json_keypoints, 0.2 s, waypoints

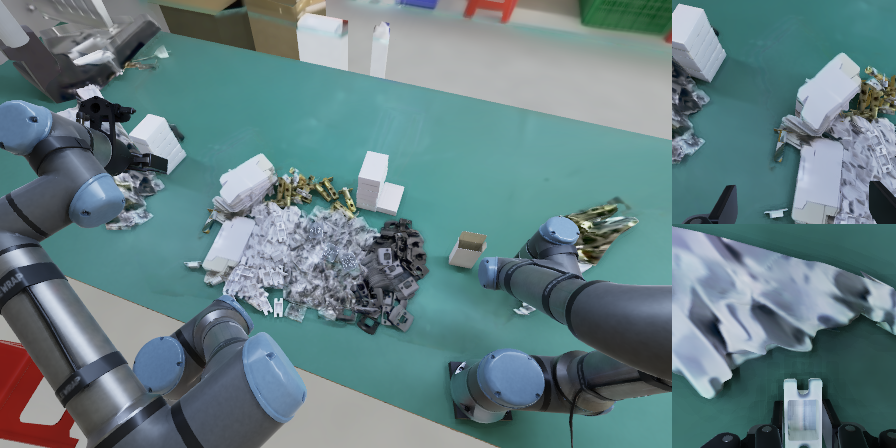R 308 -523 15, 0 0 -100, -74 67 0, 29. L 376 428 439, 49 -2 -87, -3 -100 1, 88. Camera -142 -27 1057, 53 3 -85, 3 -100 -2
{"right": {"points": [307.7, -523.6, 134.9, 325.9, -539.7, 14.8, 289.4, -506.5, 15.0]}, "left": {"points": [317.1, 430.4, 543.8, 374.9, 374.1, 439.9, 377.6, 481.7, 439.0]}}

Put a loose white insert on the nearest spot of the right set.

{"right": {"points": [307.8, -523.6, 141.5, 315.0, -529.9, 21.5, 300.2, -516.4, 21.6]}}
